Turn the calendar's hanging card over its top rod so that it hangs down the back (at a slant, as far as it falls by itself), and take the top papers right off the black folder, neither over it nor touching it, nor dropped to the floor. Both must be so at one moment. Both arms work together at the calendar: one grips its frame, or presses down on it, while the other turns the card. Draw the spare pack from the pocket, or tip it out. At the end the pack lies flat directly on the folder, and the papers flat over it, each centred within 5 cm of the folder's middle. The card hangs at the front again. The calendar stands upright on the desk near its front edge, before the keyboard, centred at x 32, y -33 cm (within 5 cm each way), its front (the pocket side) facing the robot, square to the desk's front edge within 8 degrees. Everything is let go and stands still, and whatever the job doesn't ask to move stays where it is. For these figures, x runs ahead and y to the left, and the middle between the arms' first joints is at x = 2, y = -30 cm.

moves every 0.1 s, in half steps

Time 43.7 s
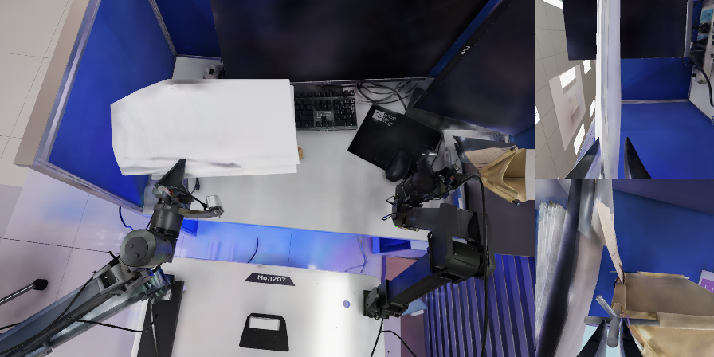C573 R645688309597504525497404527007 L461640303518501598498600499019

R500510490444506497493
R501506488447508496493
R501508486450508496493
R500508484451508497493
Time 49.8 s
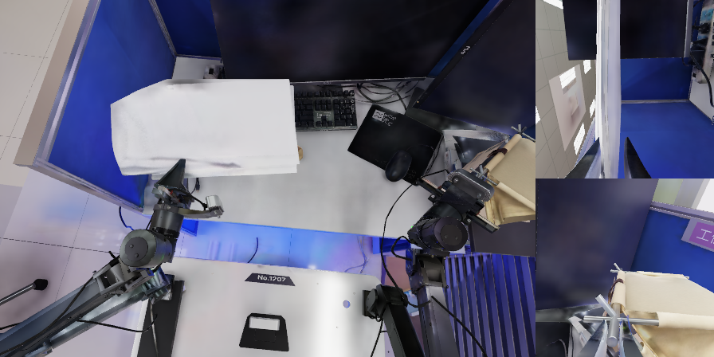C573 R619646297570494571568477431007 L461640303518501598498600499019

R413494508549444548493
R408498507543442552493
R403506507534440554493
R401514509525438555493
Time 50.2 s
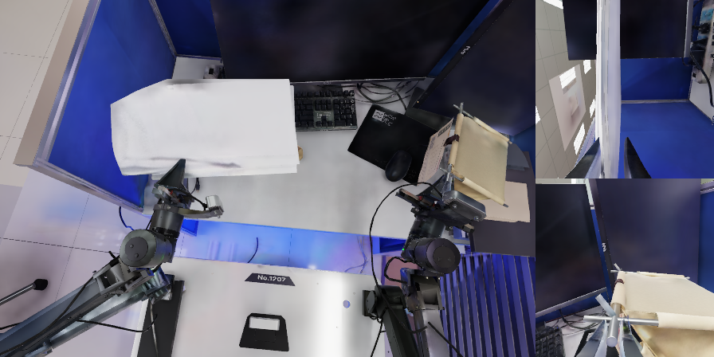C573 R602646297542492590590518460007 L461640303518501598498600499019

R397522511515434555493
R396526510508432555493
R393526510504430556493
R394526509504430556493
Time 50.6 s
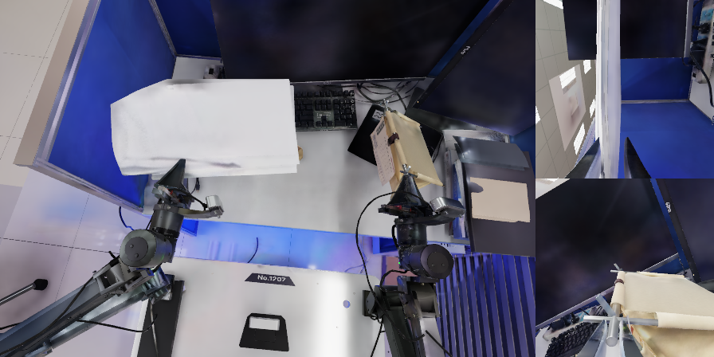C573 R582653299502497600586550499007 L461640303518501598498600499019

R393524507502430555493
R394514506505430552493
R402508505501428547493
R409504502499426540493
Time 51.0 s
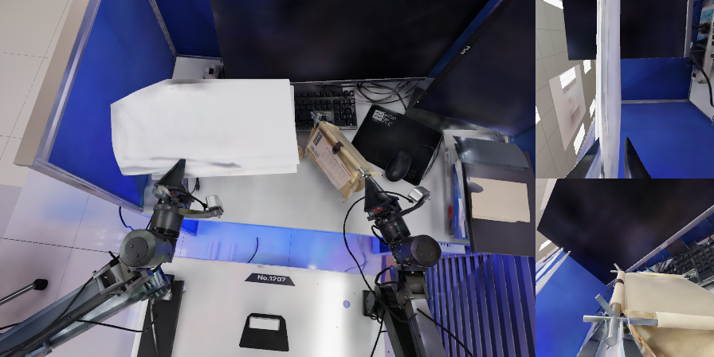C573 R564662301459497591559575529007 L461640303518501598498600499019

R416502500494424531493
R422502499491424521493
R429504500489424514493
R434504499489424511493
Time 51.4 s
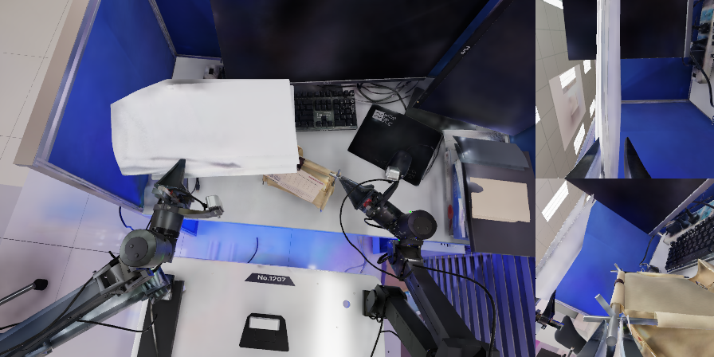C573 R549667302422498562530586541007 L461640303518501598498600499019

R443520498490432510493
R451534497489440507493
R471546498495464503493
R490552497500486503493
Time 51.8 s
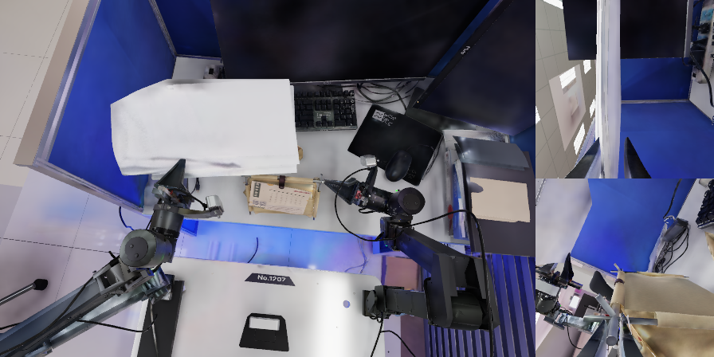C573 R542675302406498534512590541007 L461640303518501598498600499019

R497548500
R499542502
R499530502
R499526502
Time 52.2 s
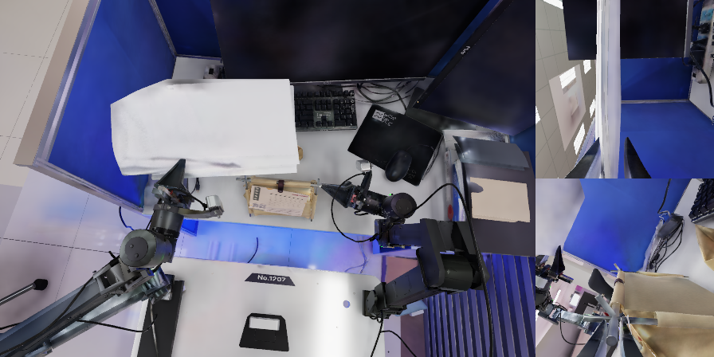C573 R542683302406496533512589543007 L461640303518501598498600499019

R500522503
R500522503
R502516501494502501493
R502512501492502501493
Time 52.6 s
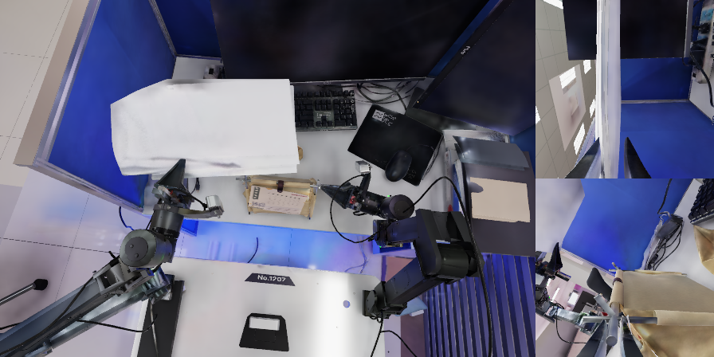C573 R542684302406496533512588545008 L461640303518501598498600499019

R500510503493502499493
R500510503493500499493
R500512503492500501493
R500510500493502502493
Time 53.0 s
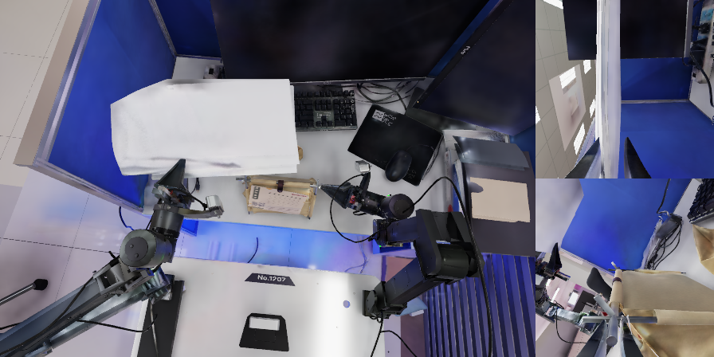C573 R542685302406496533512589544008 L461640303518501598498600499019

R500508500
R502504501
hold
hold
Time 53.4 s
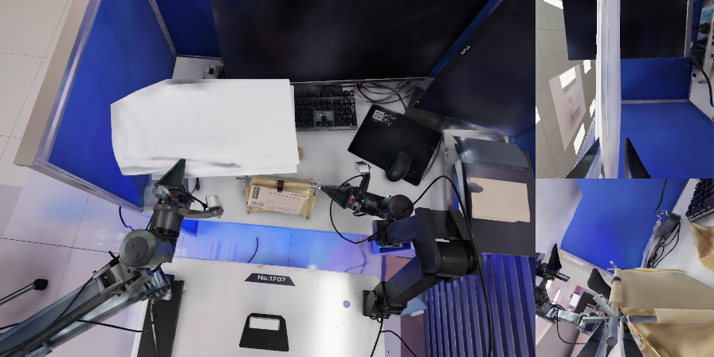C573 R542685302406496533512589543008 L461640303518501598498600499019

hold
hold
hold
R500500500500500500540
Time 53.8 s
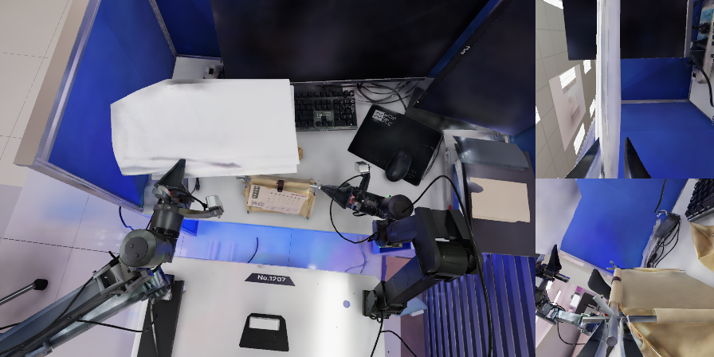C573 R542686302406496534512590542012 L461640303518501598498600499019

R500500500500500500540
R500498500503500500533
R498496499504498498513
R498496499
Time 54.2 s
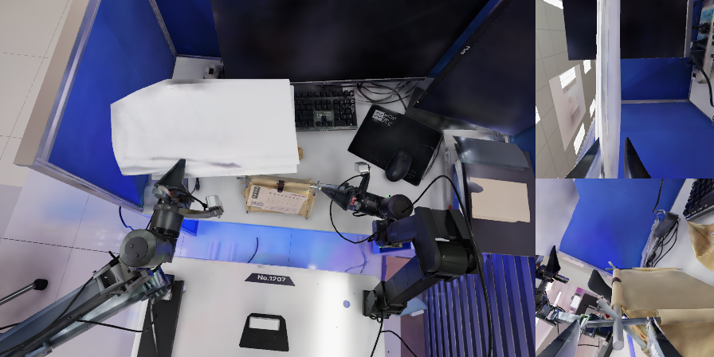C573 R542686302406497534512590541049 L461640303518501598498600499019

hold
hold
hold
R521492493500518500500
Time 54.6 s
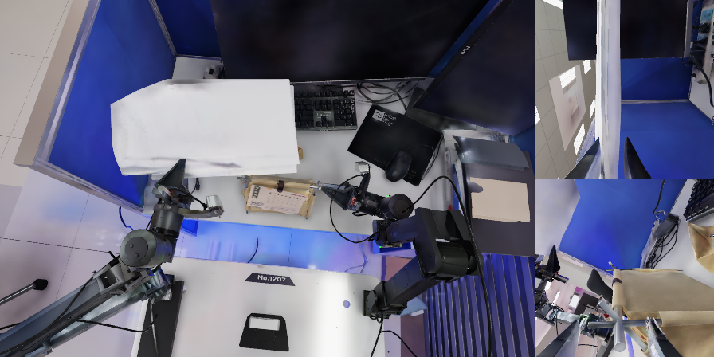C573 R542686301406497535513590542049 L461640303518501598498600499019

R541488489500536500500
R564480487496558505500
R577474486491568508500
R582462486477570520500
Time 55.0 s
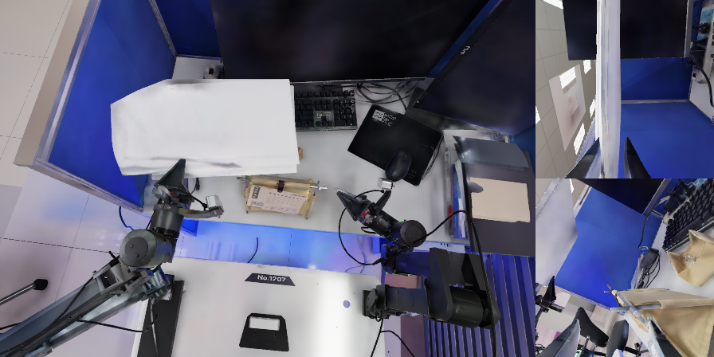C573 R554680297425495565523591534049 L461640303518501598498600499019

R581458487464568533500
R581464487455568541500 L539502502500510500490
R583476489449568546500 L576506506500520500490
R587482487451572546500 L619506510500532500490
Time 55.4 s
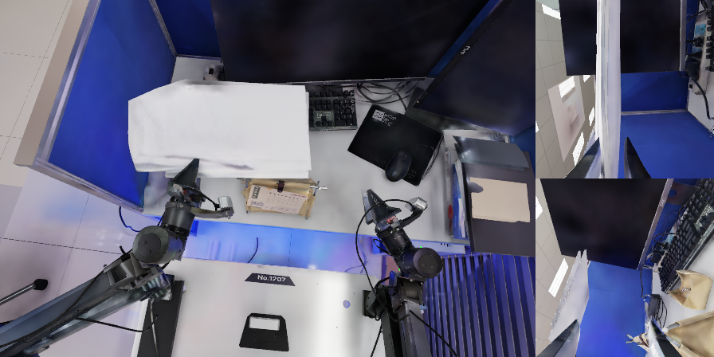C573 R568668294461496592511599509049 L470642304525503597496600498019

R589478481458576541500 L641502511502538497490
R591472472473582527500 L652498510502540494490
R593466466486586515500 L651496509503540492490
R590464464498586503500 L649496510503540492490
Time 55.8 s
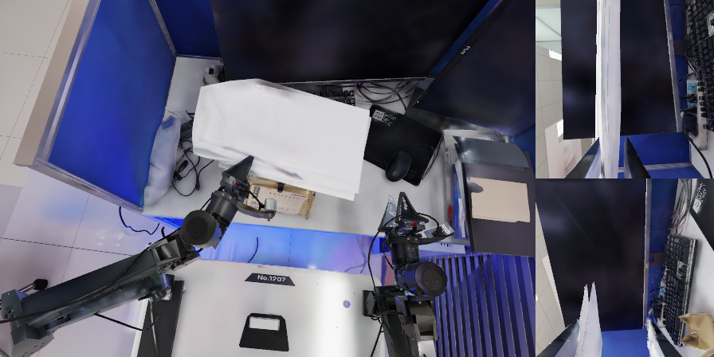C573 R583660289509505599496600495049 L499645307549505587494600498019

R586460461504584495500 L650496513503540492490
R573464466505568494500 L642504523502536494490
R558466472508554493500 L635510529501532493490
R531478483505530497500 L623518541501528493490
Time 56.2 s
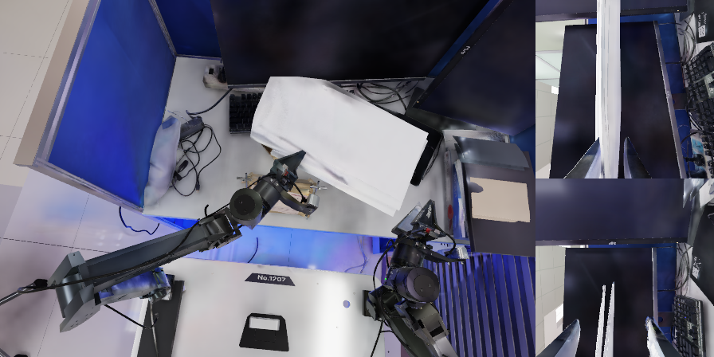C573 R594654283547501589499600499049 L528649312568505574494600498019

R513488493503512500500 L615522547502526494490
R503498500 L611516546502522494490
L608512541502518494490
R495498513 L596500527502512494490
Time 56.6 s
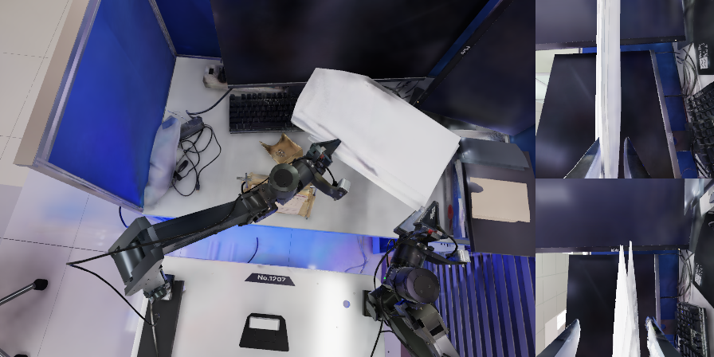C573 R595654283549501587499600500049 L549656322576505565495600498019

R491498524 L582492519502506494490
R486496537 L564490509
R483496545 L548494507
R482496549 L522496504
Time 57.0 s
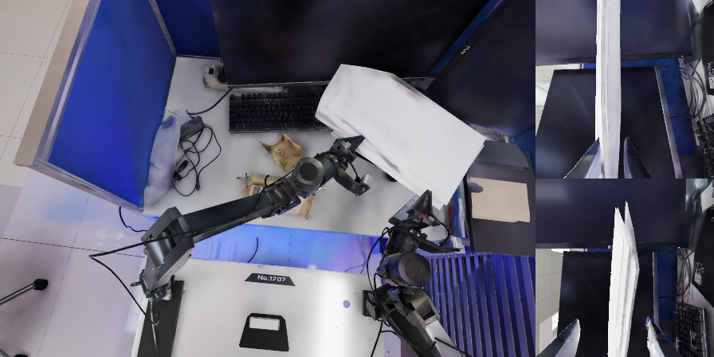C573 R593655290550502587501600498049 L562656324578503562496600499019

R483494548 L502494504
R486490537 L496490502
R489488527 L497490500
R495490513 L497490500
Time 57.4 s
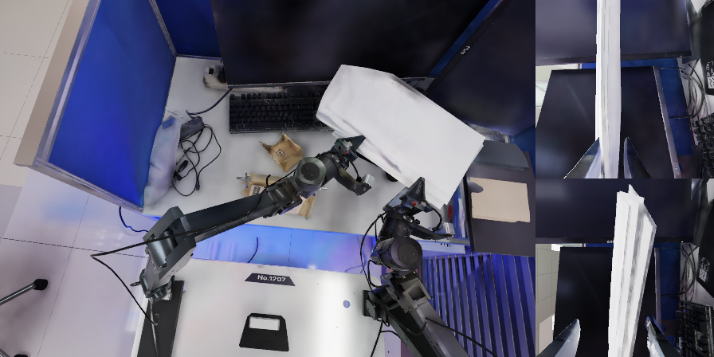C573 R590655296549501587500600498049 L562657324578504563496600499019

R496492505 L497490500
R499494502 L499490502
R499494502 L500490500
R499494502 L498492499
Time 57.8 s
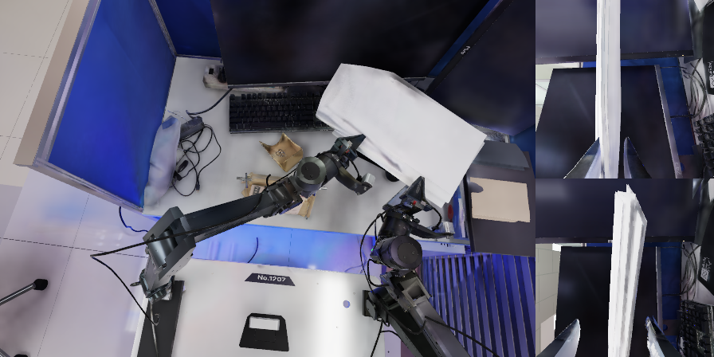C573 R590654296549501587500600499049 L562656325577503563497600499019

R499496502
hold
hold
hold
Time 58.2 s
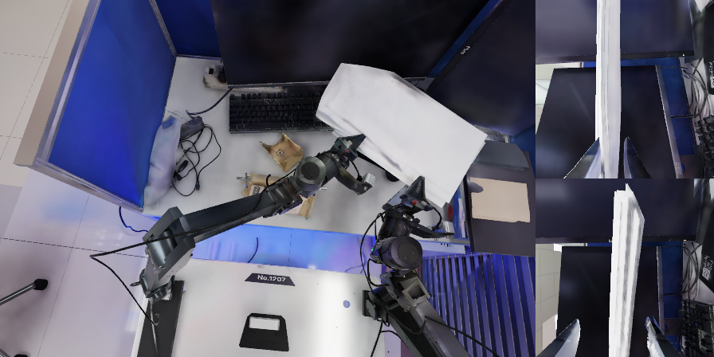C573 R590654297549501587499600500049 L562655325577503563497600499019

hold
hold
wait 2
R500502500500500500460
R500506500500500500460
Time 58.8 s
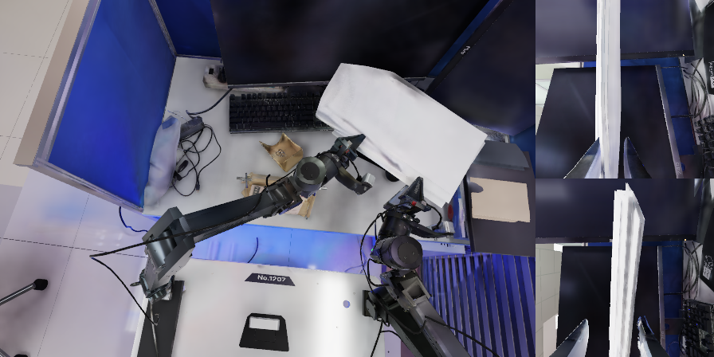C573 R590654297549501587499600500027 L562655324577502563498600499019

R501506498500500500464
R501504498501500498481 L503508500
R500504500498502499481 L503508500
R500502500498502499481 L502508501
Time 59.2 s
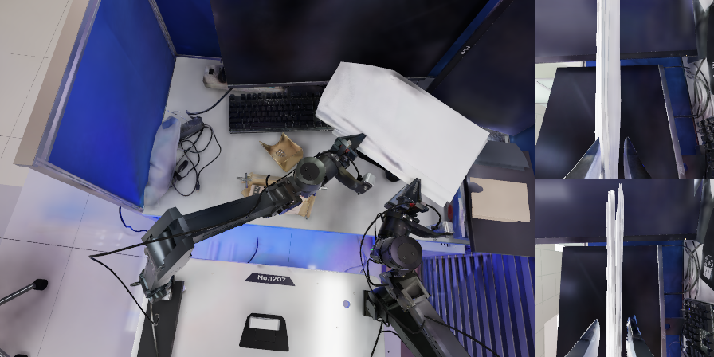C573 R590654297549500587499600500019 L562654324577502563498600499019

R503502500 L502508501
R504502498 L503506500
L503506500
L502506501
L500506500
L500506500
L500506500
L500504500
hold
L500504500
hold
L500504500499498502538
L500502500499498502538
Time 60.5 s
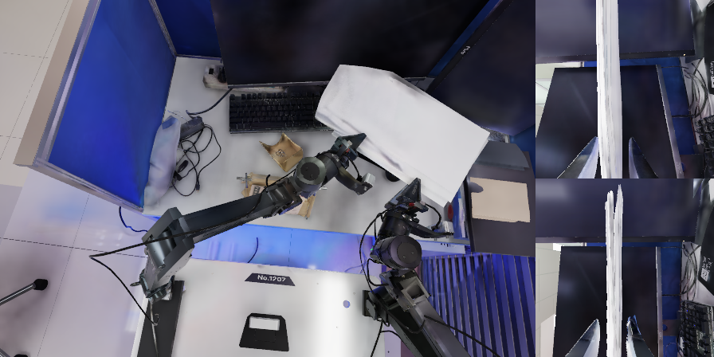C573 R590655297550501587502600498019 L562655324577503563497600499036

L500500500500500500529
R496492502508496506490 L499496502501500498509
R496490502508496506490
R496492502506496505490
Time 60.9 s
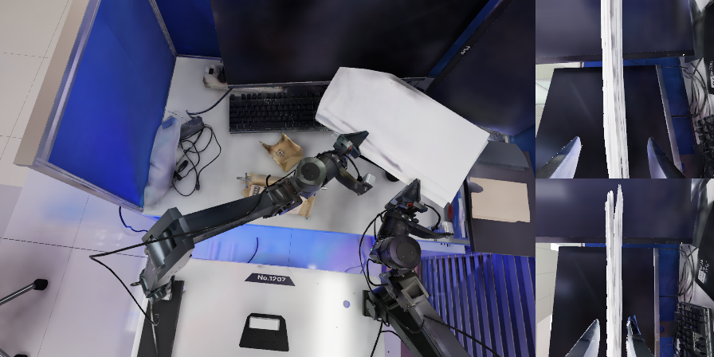C573 R590655296550501587501600498019 L562655324577503563497600499055

R497494500
R497496500 L483500486
L464500472
L440492453500498500500
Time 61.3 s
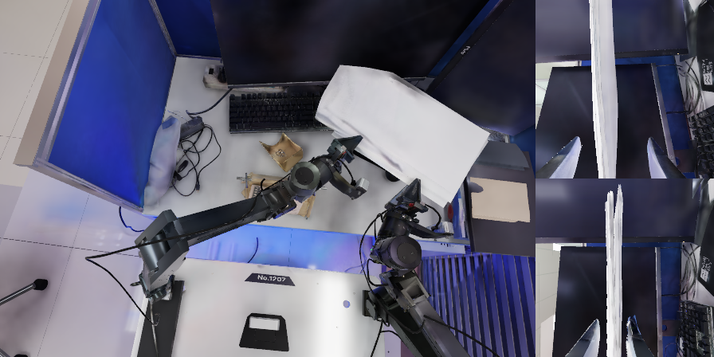C573 R590655296549501587500600499019 L557657321577504563496600498055

L426480445502496497500
R525504487500514500490 L412474444502488497500
R550510475500526500490 L403476449501482498500
R581520459500544500490 L399474451501480498500
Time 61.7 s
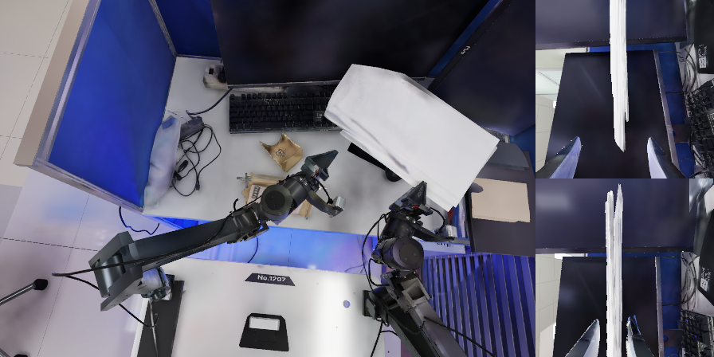C573 R596656294557500582500600500019 L540652310572503569497600499055

R595524450498552499490 L397476453500480500500
R601528449498556499490 L418486461500484500500
R598530453500554500490 L440494473499488502500
R595540460499552502490 L470506487498492503500
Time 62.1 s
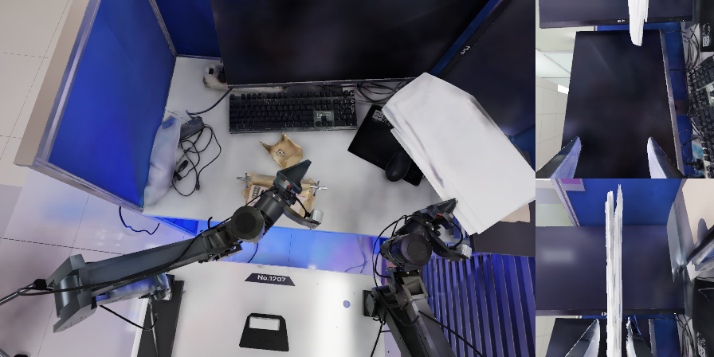C573 R615661285583500556500600499019 L526647303566501575499600500055

R593548466499552502490 L489508494
R588560475500550503490 L498510499
R586566481503548502490 L498510499
R585566483506548502490 L498508499
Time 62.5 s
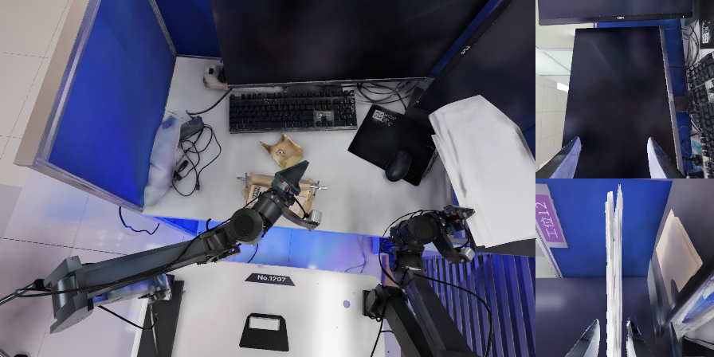C573 R632674281596503527498600496019 L525647303565501576498600500055

R582564483506548502490 L498508499
R567560486507538501490 L500506500
R551556490507530501490
R529548492506518499490
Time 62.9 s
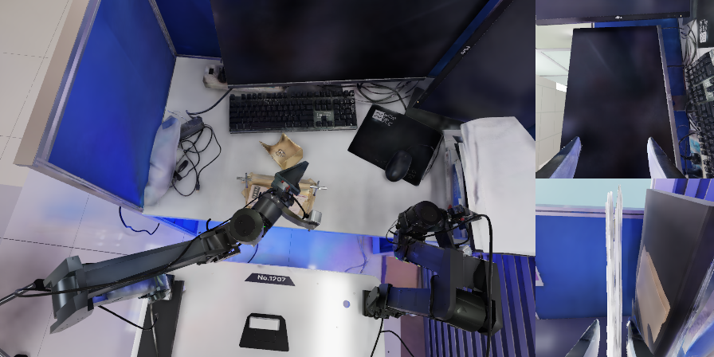C573 R645687280600505505496600497019 L525648303565502576497600500055

R515542494504510498490
R508538493501506498490
R505536494
R502530494
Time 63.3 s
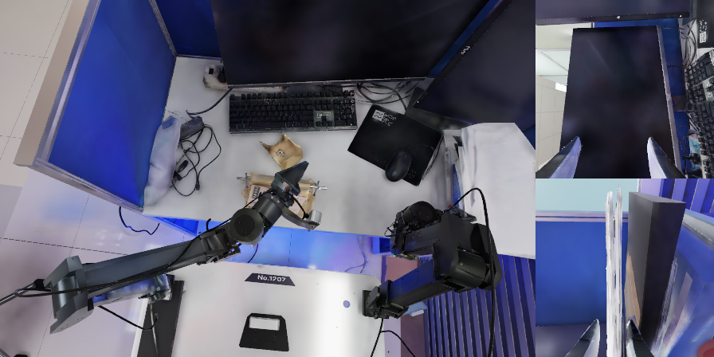C573 R646694280600504503496600500019 L525648303565502576498600499055

R501522496
R501516493
R501512493
R499510492493502502490
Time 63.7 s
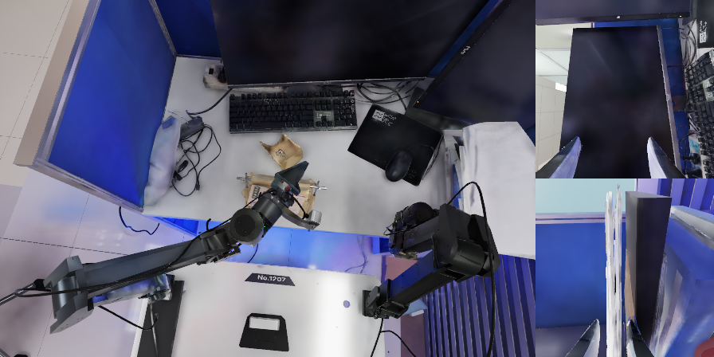C573 R647695281600503502497600503019 L525648303565502576498600499055

R498510493493502502490
R498510493493502502490
R498510493493502502490
R498510493493502502490
R498508493493502502490
R498508493493502502490
R499508494494502501490
R499506494
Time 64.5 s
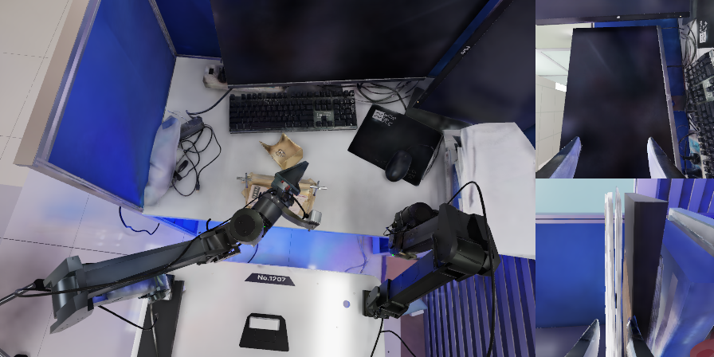C573 R646696280600503502497600501019 L525648303565502576498600499055

R501502496
hold
hold
R500500497499500502537
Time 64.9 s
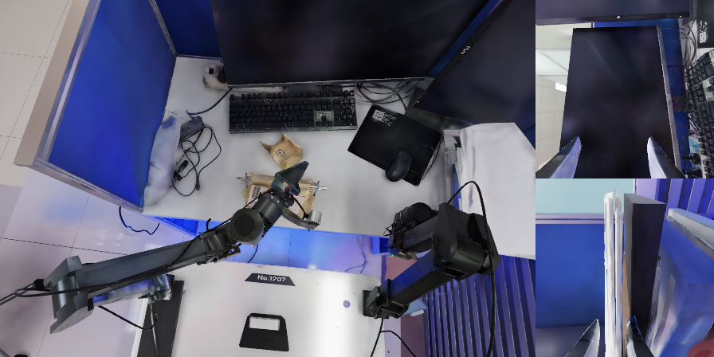C573 R646696280600504501496600500022 L525648303565502576498600499055

R500502497499500502537
R500498503503500500530
R501492508507496498510
R501494508504496498500
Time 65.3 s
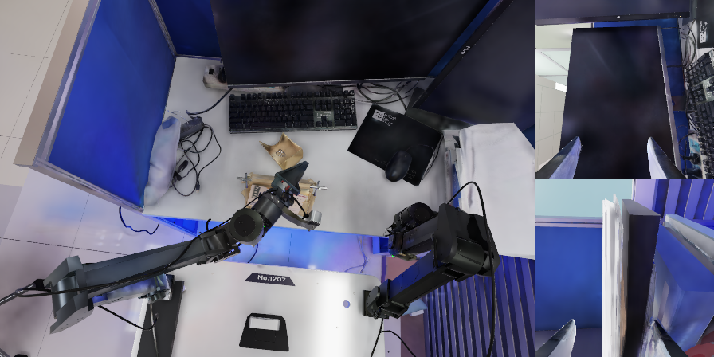C573 R646697279600504500496600499055 L525648303565502576498600499055

R501496508
R501498506
R489498507502498504500
R475500509501496508500
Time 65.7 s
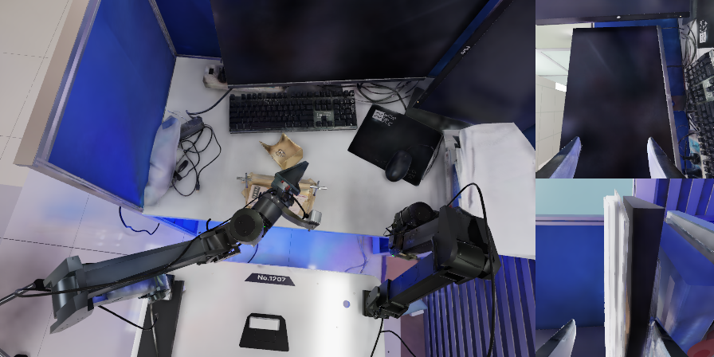C573 R645696280600505502495600501055 L525648303565502576498600499055

R461506508499496514500
R453512504496498518500
R443510508493490522500
R437504512491484524500
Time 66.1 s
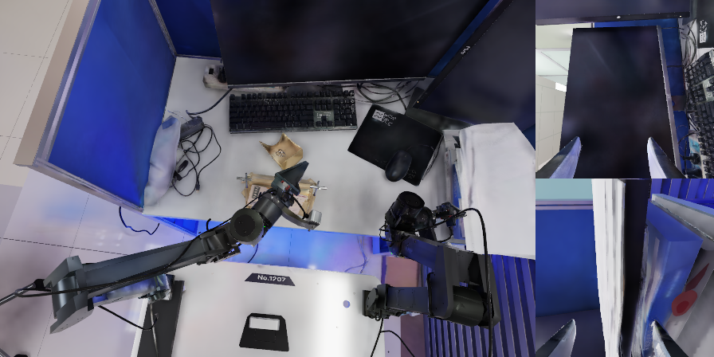C573 R636695284598516510484599500055 L525648303565502576498600499055

R439486513491482524500
R442470513490482523500
R455468505492486517500
R468478498491492511500
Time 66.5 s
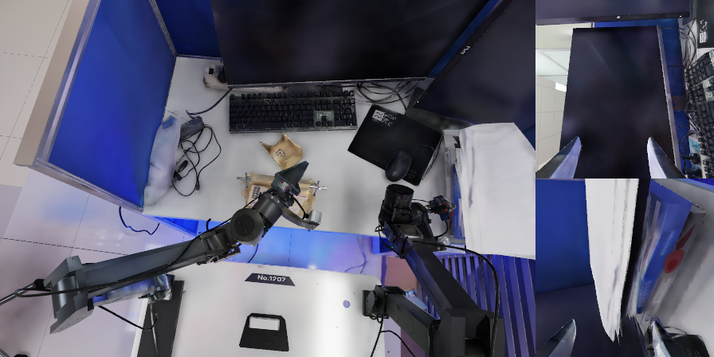C573 R626689287593529520471596495055 L525648303565502576498600499055

R485492496492496507500
R495496496
R501498496
R500496497
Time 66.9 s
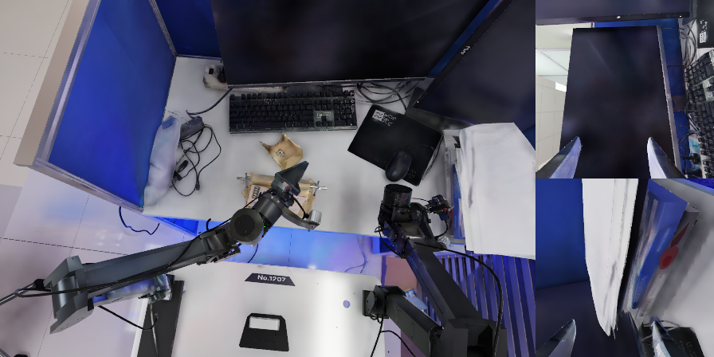C573 R625689287592532521469595493055 L525648303565502576498600499055

R500496497
R501496496
R502498497
R501498498
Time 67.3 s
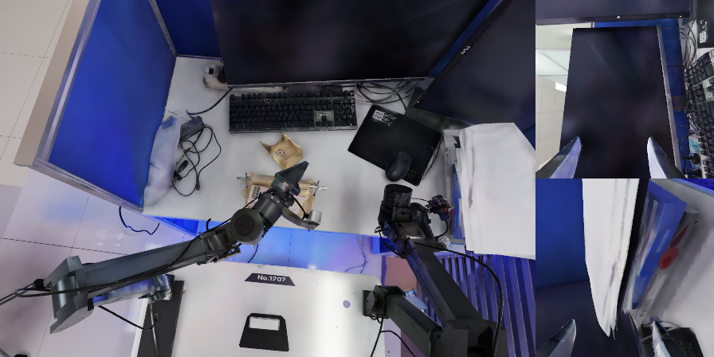C573 R625689287592532521469595492055 L525648303565502576498600499055

hold
hold
hold
hold
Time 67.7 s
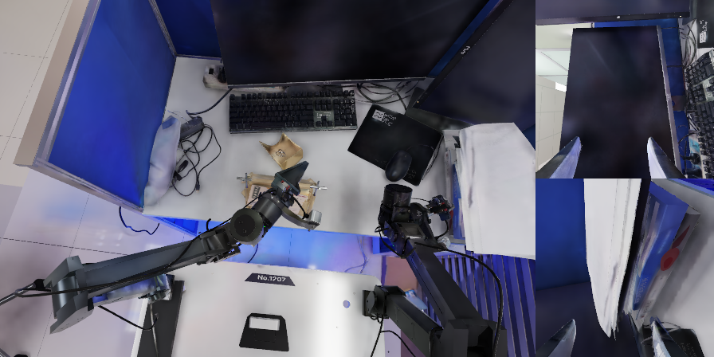C573 R625689287593532521469595493055 L525648303565502576498600499055

hold
hold
hold
hold
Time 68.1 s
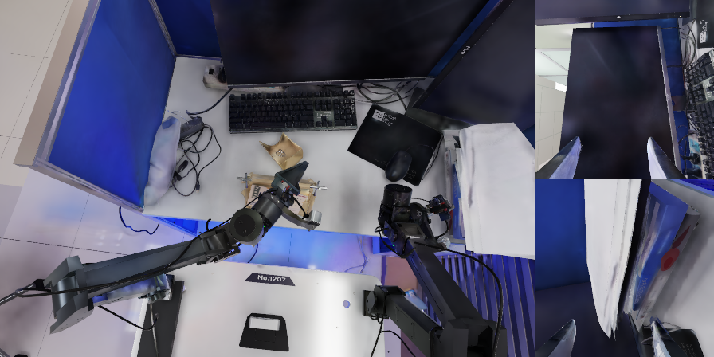C573 R625689287593532521469595492055 L525648303565502576498600499055

hold
hold
hold
hold
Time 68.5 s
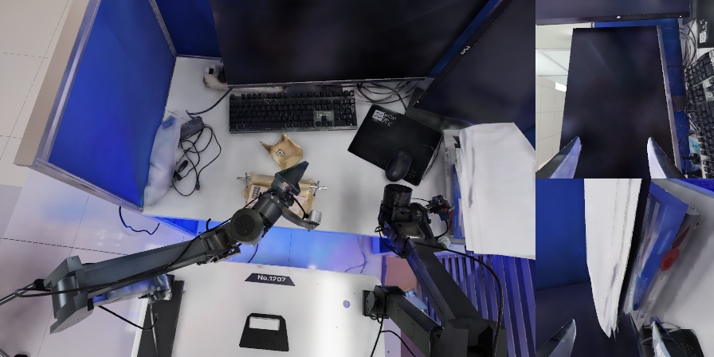C573 R625689287593532521469595492055 L525648303565502576498600499055

done
